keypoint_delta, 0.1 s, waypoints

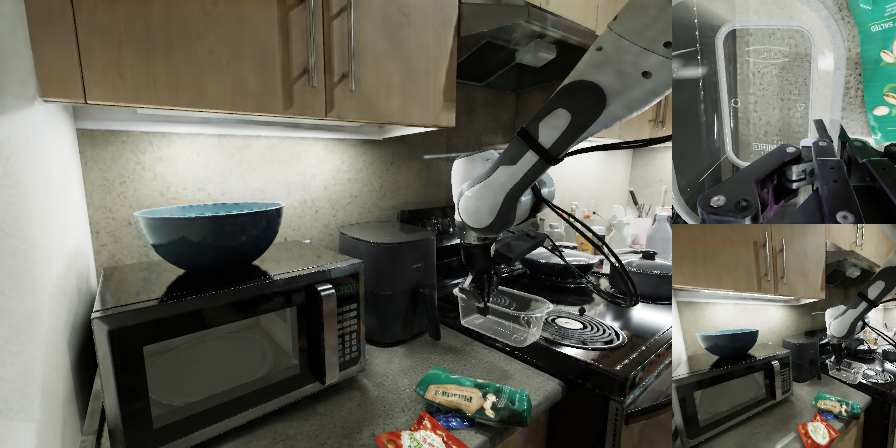R 321 307 691, 15 98 10, -81 18 -55, 7. Camera 468, 0 15 99, 100 3 0

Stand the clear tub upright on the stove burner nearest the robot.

R524501510494502495506499503
